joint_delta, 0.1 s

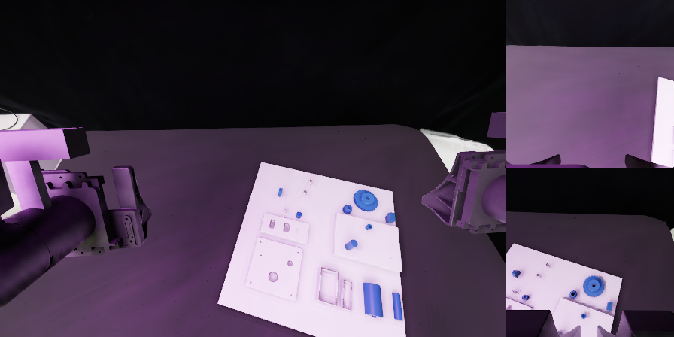R joints 0 73 72 -43 1 -1, 334 -255 226, 72 -2 -69, 0 -100 2, 18. L joints -1 71 72 -42 -1 -1, 334 246 232, 75 0 -67, 0 -100 0, 74. Camera 208 49 547, 54 -3 -84, -5 -100 0

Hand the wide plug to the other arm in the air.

R474582514483502528508
